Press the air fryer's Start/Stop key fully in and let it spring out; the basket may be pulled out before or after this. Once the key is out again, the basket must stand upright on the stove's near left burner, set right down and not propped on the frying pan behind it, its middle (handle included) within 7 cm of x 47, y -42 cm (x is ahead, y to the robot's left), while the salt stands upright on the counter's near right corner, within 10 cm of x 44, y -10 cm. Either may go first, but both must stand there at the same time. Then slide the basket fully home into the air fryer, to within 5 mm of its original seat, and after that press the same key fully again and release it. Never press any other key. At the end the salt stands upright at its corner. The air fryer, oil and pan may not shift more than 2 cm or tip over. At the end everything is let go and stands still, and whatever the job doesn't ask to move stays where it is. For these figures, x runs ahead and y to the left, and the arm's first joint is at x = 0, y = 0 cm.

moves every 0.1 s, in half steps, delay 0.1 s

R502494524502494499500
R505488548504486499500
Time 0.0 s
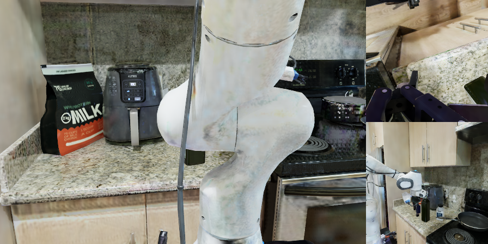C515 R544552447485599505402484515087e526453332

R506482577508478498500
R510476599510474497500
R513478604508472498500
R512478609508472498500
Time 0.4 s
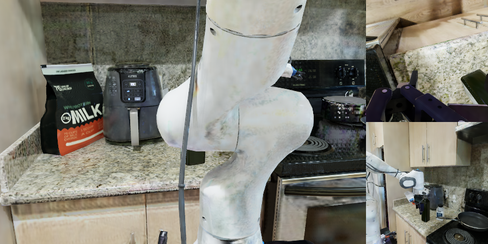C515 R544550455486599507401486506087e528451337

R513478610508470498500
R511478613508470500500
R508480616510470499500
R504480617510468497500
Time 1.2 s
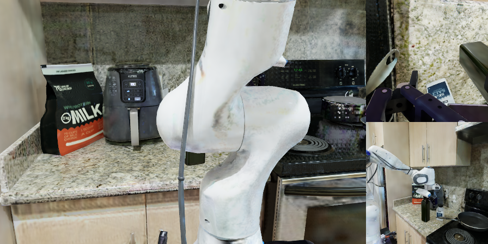C515 R544544483486598512403489477087e531446362

R479494615512466497500
R474496612512466497500
R469498611512468497500
R465500609511468495500
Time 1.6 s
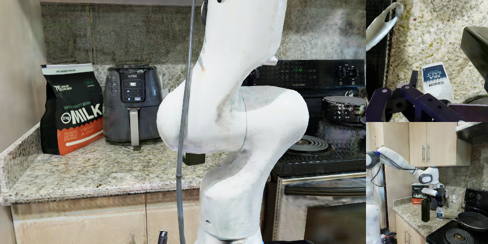C515 R539544498485598515409492460087e528447375

R462502605511468495500
R462504597512472497500
R467502579510476497500
R472502567510480497500
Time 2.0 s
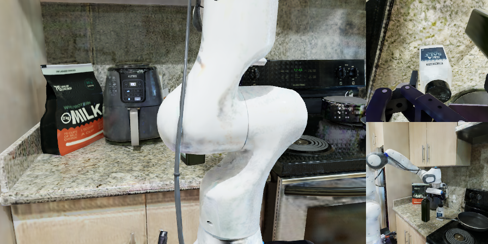C515 R534545509485597516414495449087e526448384

R476500558508482498500
R476498552508484498500
R479498547508488500500
R482498542506490500500
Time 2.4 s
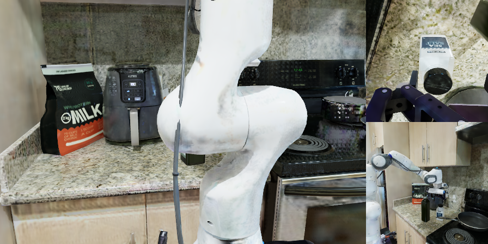C515 R530546516485597517418497442087e524450390

R485498537506490500500
R486496535506490500500
R486496533506490500500
R484496533506490500500
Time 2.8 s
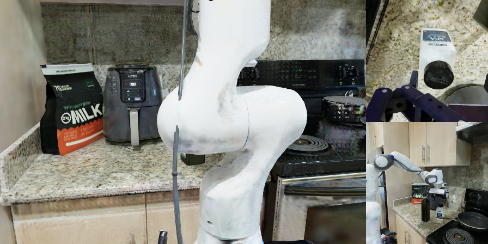C515 R528546518484597518420498440087e523450392

R487496528506492500500
R490496523504494499500
R493496520504496499500
R496494518
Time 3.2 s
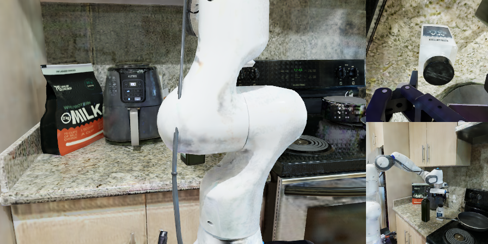C515 R527546520484597518421499438087e522451394

R498494515
R498494515
R497496513
R498498509
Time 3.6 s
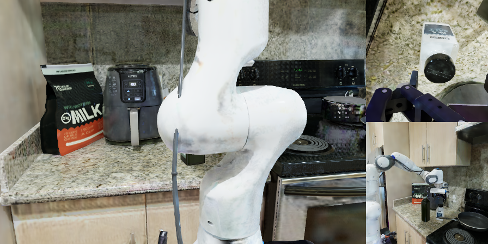C515 R526546521484597519422500438087e522451394

R500500506
hold
hold
hold
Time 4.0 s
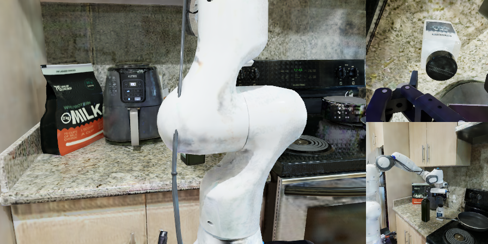C515 R526546522484597519422500437087e522451395

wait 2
R499520504
R498542509
R496570516500502500500
R496586518
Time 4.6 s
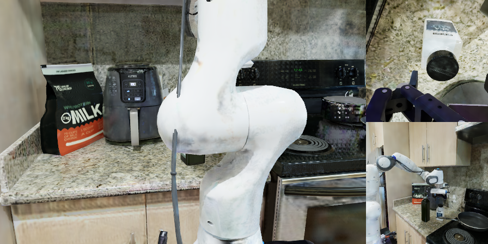C515 R526548523484597520422500437087e521452397

R495578514500504500500
R496568509
R495554505
R496538501
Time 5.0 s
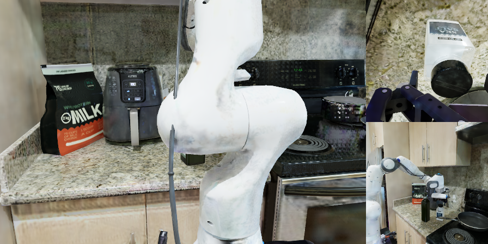C515 R525560527484597520421500439087e519455403

R496532499
R496528499
R495526497
R497518497
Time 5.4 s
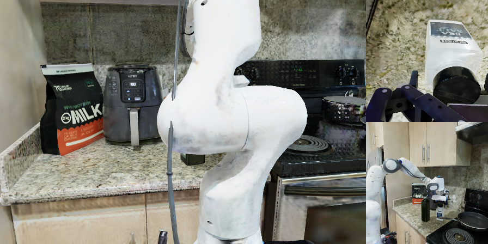C515 R524565528484597520421500439087e518457406

R497518497
R497516497
R497518497
R497520497
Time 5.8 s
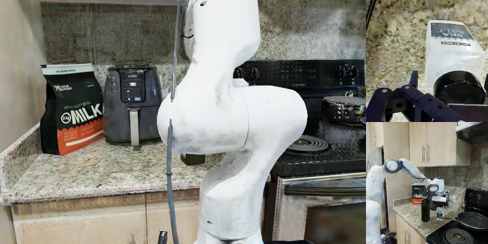C515 R524567528484597520421500439087e518457407

R497518497
R497512495
R497506495
R498502494
